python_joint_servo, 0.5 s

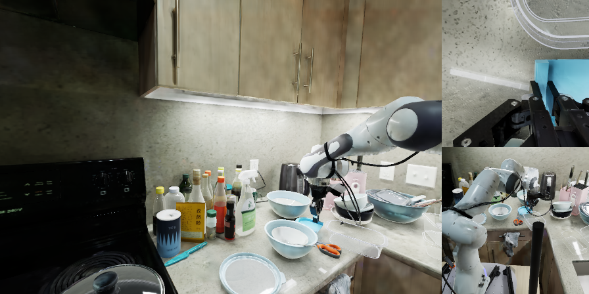R joints -29 57 6 -68 -5 125 -42, 685 -322 44, -1 0 -100, -34 94 0, 13. Camera 135 470 459, 88 -46 -10, -46 -89 2
arm.servo_j([-0.508, 0.987, 0.105, -1.190, -0.082, 2.182, -0.730])
arm.gripper.move(0.013)

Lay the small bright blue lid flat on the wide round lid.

arm.servo_j([-0.494, 0.774, 0.128, -1.427, -0.089, 2.212, -0.737])
arm.gripper.move(0.000)
